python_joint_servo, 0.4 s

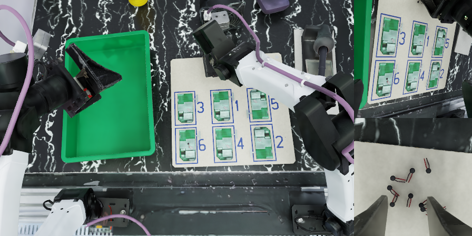R joints 38 123 88 -22 17 24, 415 -20 35, 59 10 -80, 17 -99 0, 34. L joints 4 56 60 -47 28 -36, 258 228 257, 68 -41 -61, 19 -71 68, 87. Camera 3 11 850, 29 9 -95, 4 -100 -8
right.servo_j([0.670, 2.153, 1.528, -0.378, 0.288, 0.417])
right.gripper.move(0.034)
left.servo_j([0.077, 0.985, 1.050, -0.826, 0.485, -0.628])
left.gripper.move(0.087)

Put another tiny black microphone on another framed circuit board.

right.servo_j([0.664, 2.151, 1.531, -0.366, 0.262, 0.401])
left.gripper.move(0.088)
